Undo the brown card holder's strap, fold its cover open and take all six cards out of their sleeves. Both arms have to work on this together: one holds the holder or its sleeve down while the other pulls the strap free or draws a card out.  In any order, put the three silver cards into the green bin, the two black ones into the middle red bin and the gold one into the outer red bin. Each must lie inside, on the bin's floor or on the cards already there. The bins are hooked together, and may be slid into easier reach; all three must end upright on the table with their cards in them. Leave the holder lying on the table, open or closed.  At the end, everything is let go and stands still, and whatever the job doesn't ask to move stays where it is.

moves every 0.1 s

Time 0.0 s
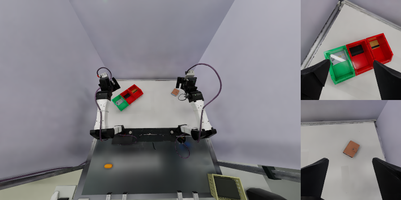C560 R576648381511534593599493491086 L413658378473549583590482539087

R500509511495496496460
R500519521490492492460
R501528531485488489468
R502529534484485487494
R503525531485484488500
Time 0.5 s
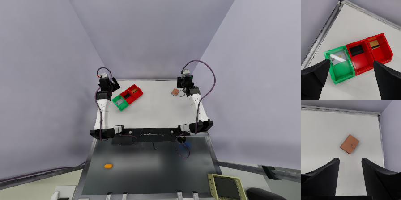C560 R577659391506549587599483502043 L413658378473549583590482539087

R503522529487482488500
R501512519491486491500
R503514518492485493500
R503517519491484494500
R505513518493486495500
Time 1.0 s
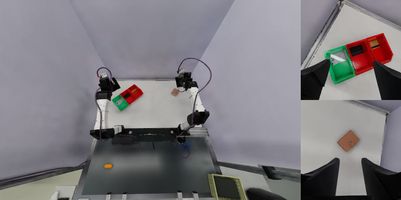C560 R578669400498561579595476522043 L413658378473549583590482539087

R505521520491485495500
R504526519490484495500
R504519517492485496500
R506523518492484497500
R507526517492483498500
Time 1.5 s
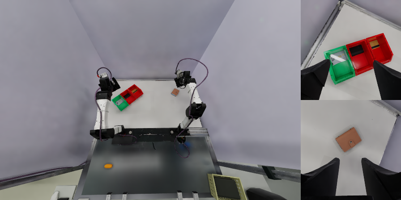C560 R580682408489572569589476539043 L413658378473549583590482539087

R506523517493484499500
R507528516493483500500
R506530515492482501500
R506529514493482502500
R507531514494482503500
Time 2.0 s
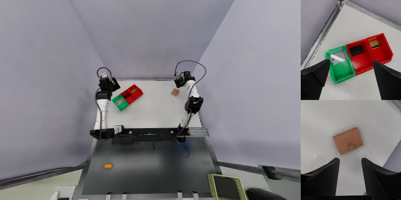C560 R584696415479579557580481557043 L413658378473549583590482539087

R507534511494482505500
R507534510494482506500
R507534510495482507500
R507535509495482508500
R505533506496482508500
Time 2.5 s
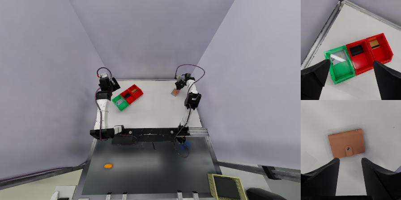C560 R589713420466583545570490571043 L413658378473549583590483539087

R501522503498486508500
R500517500499488508500
R498511499500489508500
R499510501500490508500
R500511500499492508500
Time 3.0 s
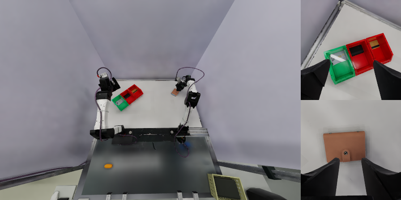C560 R591722422457581539561495579043 L413658378473549583590483539087

R500510499499493507500
R499507497499494507500
R498503498500495506500
R498502499500495506500
R499502499500495506500
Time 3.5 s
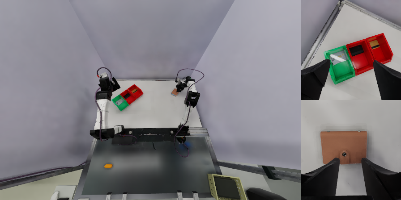C560 R592727422453580536557497582043 L413658378473549583590483539087

R499503499499496507500
R499502497499497506500
R498499496499498506500
R497496496499498505500
R496495496499498505500
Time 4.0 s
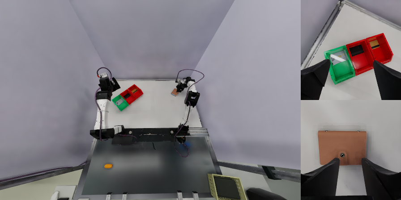C560 R592729423451580535556498583043 L413658378473549583590483539087

R496495496499498505500
R496496496499498505500
R497497497499499504500
R498498497499500503500
R499499498
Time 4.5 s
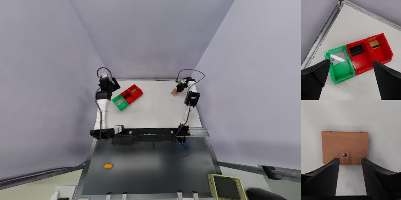C560 R592727422447578534555501584043 L413658378473549583590483539087

hold
hold
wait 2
R497507498
R494512496
R492516494500502499500
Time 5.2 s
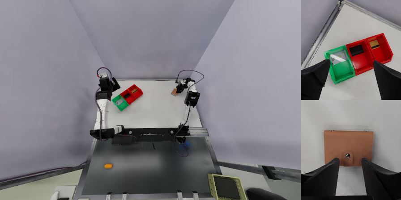C560 R591732419446578531555505584043 L413658378473549583590483539087

R493506497
R496496504505502498500
R497499505504502498500
R496502503503501498500
R496503503503501498500
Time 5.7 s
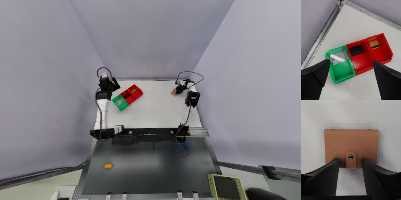C560 R590734419446578532556504583042 L413658378473549583590483539087

R496506503502501498500
R497509503
R497511503
R497511503
R497511502
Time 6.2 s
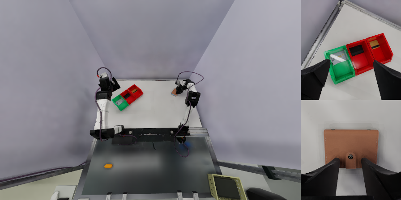C560 R590734419446578533556503583042 L413658378473549583590483539087

R497511502
R497511502
R497511502
R497511502
R497511503
R497510503
R497511502501500498460
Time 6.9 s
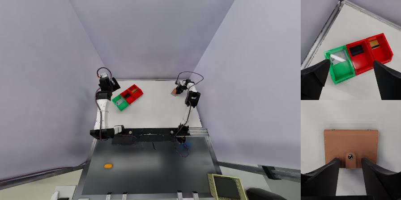C560 R590734419446577534556503583035 L413658378473549583590483539087

R497510502501500498460
R496511500500500498472
R496511499499500498482
R496511499499500498482
R497511499499500498482
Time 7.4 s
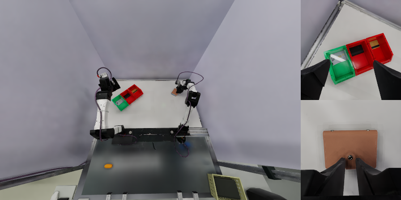C560 R591734419446577535556502583019 L413658378473549583590483539087

R497510499
R496511499
R496510499
R496511499
R496511499
R496510499
R497510499
R496510499
R496501498 L511508508498504497460
R496492498 L521516516496508495460
R496485497 L529522522494511493460
R487482492499498498490 L536525524493513491460
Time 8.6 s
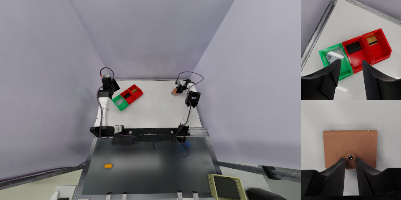C560 R591734419446577535556502583019 L418664381480554582592482535035

R479480487500495498490 L538523523494513490460
R471479483500493498490 L538519522496512490474
R460479477500491498490 L540517520496512489500
R455479475501489498490 L540517520497512489500
R456479475503489498490 L541516520497512489500
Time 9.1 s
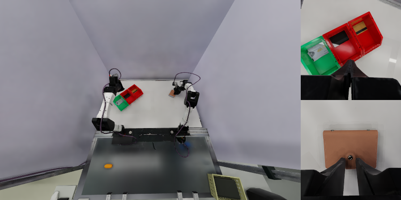C560 R579733412443578527549506587019 L431676388498565576594476524000

R457480477504489498490 L542515519497512488500
R459480480506489498490 L543516518496512488500
R459480482507489498490 L543515517496512488500
R459480483507489498490 L543514515496512488500
R458480483508489498490 L544512513497512488500
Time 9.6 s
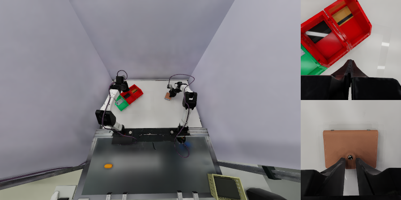C560 R563733401440578517537509592019 L445688392515573566594468514000

R459480483508489498490 L544511512497511488500
R459481482507489499490 L545511510496511487500
R460481483507490499490 L546513509495511487500
R461482483507490499490 L545513507495511487500
R460483481507490499490 L545514505494511488500
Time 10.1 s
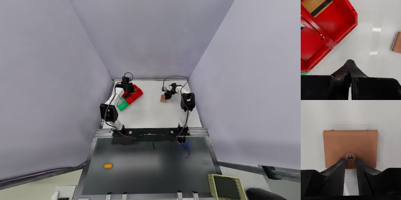C560 R547732392438578509523507597019 L460699393532578555591458507000

R459483481507490499490 L546514503494511487500
R460483482506491500490 L545513502494511487500
R460483482506492500490 L545514499493510487500
R460484481505492500490 L545514497492510488500
R460484480505492500490 L544513496492510488500
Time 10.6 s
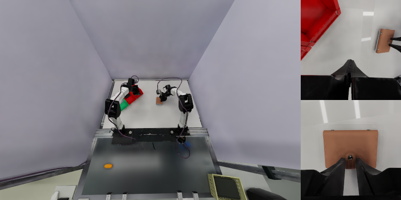C560 R531732383437578501509506599019 L475709391545580539586450502000

R459484480505492500490 L545514493491510488500
R460485480505492500490 L544515491491510487500
R462485481505493500490 L542514490490509487500
R472489487505496500490 L542514488490509487500
R483493493505498500490 L541514487489509488500
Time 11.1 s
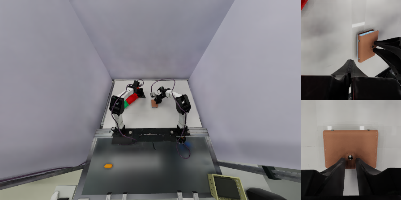C560 R517732375438578493497506600019 L488720386556580522581442502000

R491496498505500500490 L539512487490509488500
R496494502506501500490 L530505491493507490500
R496494503505501500490 L526502491494506491500
R496494502505501500490 L522499493495505491500
R496494502505501500490 L522499493495504492500
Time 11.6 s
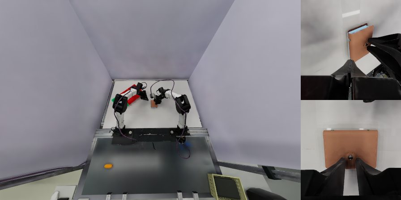C560 R516733374438578494497505600019 L496726381563577510578437502000

R497495501504501500490 L521500493494504493500
R497495501504501500490 L519499494495504493500
R497495501504500500490 L517498496496504493500
R497496501504500500490 L515497496496503494500
R497497501504500500490 L514497496496503494500
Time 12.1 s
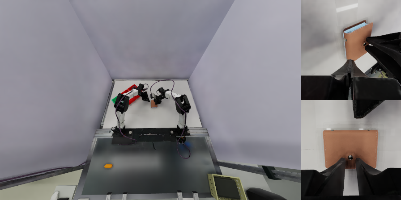C560 R516734374438578494497505600019 L500729379565576504576435503000

R497497501504500500490 L515497496496503494500
R497498501504500500490 L514496496497503494500
R497498501504500500490 L512495498498502495500
R497497501504500500490 L510493499499502495500
R497497501504500500490 L508492500499502495500
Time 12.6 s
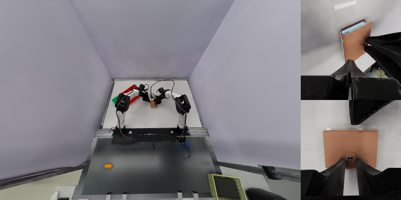C560 R516734374437578495497504600019 L502730378566575502575434504000

R497497501504500500490 L507493500499502496500
R497497502503500500490 L507493500499501496500
R498497502 L506494500499501497500
R498497502 L504496498
R498497501 L503498499
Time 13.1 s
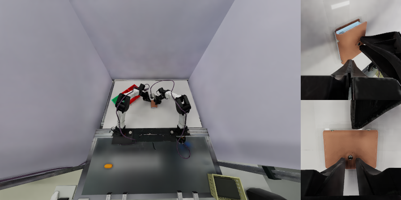C560 R516734374438578496497503600019 L504728378569573501573431503000

R498497501
R499497501
R500497501
R501497500
R502498500
R501497500
R501498500
R501498500
R501498500
R501498500
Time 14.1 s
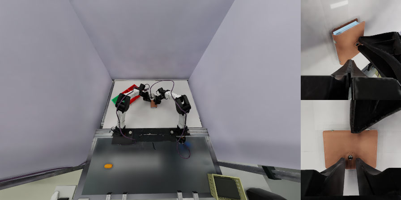C560 R515734375437578497497501600020 L504728378569572500572431503000

R501498500
hold
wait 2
L510504497
L520508494
L528511492
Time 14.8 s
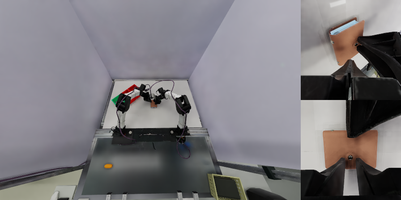C560 R515733375437578497497501600020 L507729376569572498572431504000

L531514493
L521516499
L510516504502496500500
L502512507503496500500
L498509507502496501500
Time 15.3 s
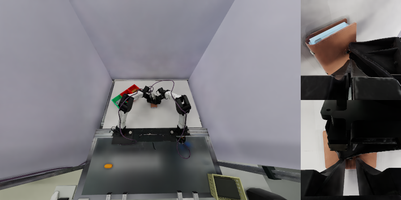C560 R515733374438578497497502600020 L516732373570572497572431503000

L491520503501497506500
L485529500499497510500
L484531498499497510500
L482532496498497511500
R499499501 L481531494498498511500
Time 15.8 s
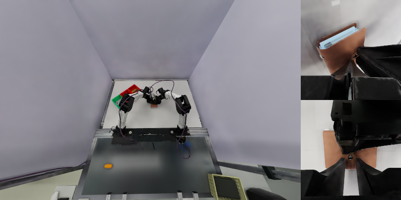C560 R516734374438579496497502600020 L514736373567574498574433505000

R498499502 L479534493498498513500
R498499502 L477537492497498514500
R498499501 L476540491497498515500
R498499501 L476540491497498515500
R498497502501499508490 L476540491497498515500
R499494502500497515490 L476540491497498515500
R498492501500497522490 L476540491496498515500
R499489501500497528490 L476539491497498515500
R499487501500498530490 L475539491497497515500
R499485501501498531490 L475539492497497515500
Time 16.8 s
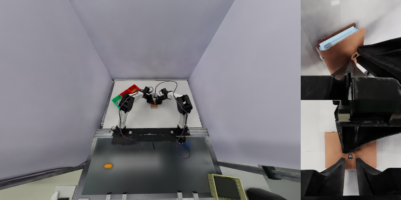C560 R516733374423563494496505600020 L515736373567574498574433505000

R498486501502498523490 L475539491497497515500
R497487501503498516490 L475540491497497515500
R496488501503498510490 L475540491497498515500
R496488501503498509490 L475540491497498515500
R497488501503498509490 L475540491497498515500
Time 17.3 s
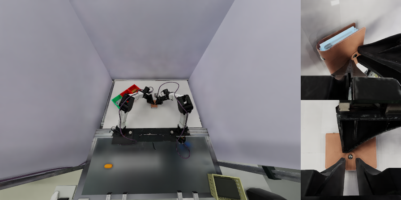C560 R517733374417555494496505600019 L515736373567574498574433505000

R496488501503498509490 L475540491497497515500
R496488501503498508490 L475540491497497515500
R496489501502498506490 L475540491497497515500
R496489501502499505490 L475540491497498515500
R496489501502499504490 L475540491497498515500
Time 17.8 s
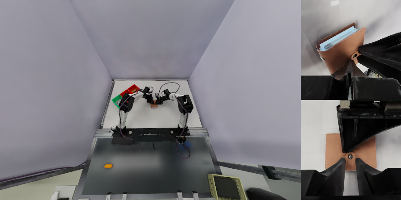C560 R517733374415552494496504600019 L515736373567574498574433505000

R496490501502499504490 L474540490496498515500
R496490501502499503490 L474540490496497516500
R496490501501499503490 L474540490496498516500
R496488500501499507490 L475540491497498515500
R497485500501499511490 L474540491497498515500
R497486500501498511490 L474540491497497515500
R496486500500498509490 L474540491496497516500
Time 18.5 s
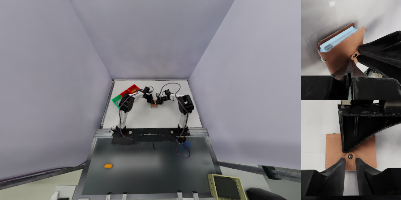C560 R518732375413548495496502600019 L516735374569573498573431504000

R494487500500498507490 L472541490496497517500
R493488499500498506490 L471542489496497518500
R493488499500498506490 L471543489496497518500
R493488499500498506490 L471542489496497518500
R493488499500498506490 L471542489496497518500
R493489499500498506490 L471543489496497518500
R493489499500498506490 L471542489496497518500
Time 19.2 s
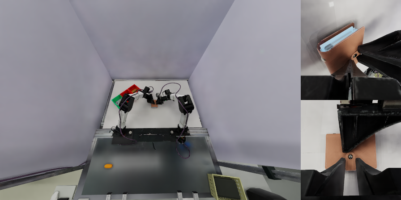C560 R518732375412548496497503600019 L516735374569572498572431504000

R494489499501497506490 L471543489496497518500
R494489499501497506490 L472543489496497518500
R494489498501497505490 L472543489496497518500
R494489498501497505490 L472543489496497518500
R494487498501497508490 L471543489496497518500
R495484498500497511490 L471544489495497518500
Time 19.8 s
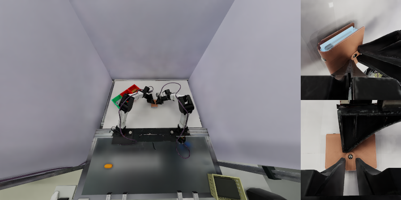C560 R518731375412547496497502600019 L516734374569572499572431504000

R495485498500497511490 L471545489495497518500
R495487496499497510490 L472546487495497518500
R494489494499497509490 L471548486494497519500
R494490493499496508490 L470549484493497519500
R494490493498496508490 L469549485493497519500
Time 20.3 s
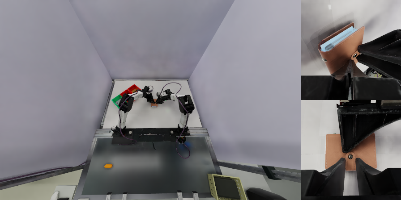C560 R518730376411545498498501600019 L516733376570571500571430503000

R494490493498496508490 L470549485493497519500
R494490493498496508490 L470549484493497519500
R494490492498496508490 L470549484493497519500
R494490492498496508490 L470549484493497519500
R494491492498496507490 L470550484493497519500
R494491493498496507490 L470550484493497519500
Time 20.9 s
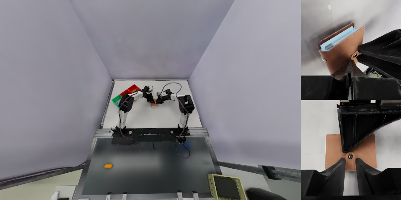C560 R518730376410544498498501600019 L516733376570571500571430503000

R494491492498496507490 L469550484493497519500
R493495492498496500490 L472541486494497516500
R492499492498496493490 L476532488495498513500
R491502493499496487490 L479524490496498510500
R492506494499497482490 L481519491497499509500
R492509495499498481490 L483518492498499508500
R495513493498498480490 L485517492498499507500
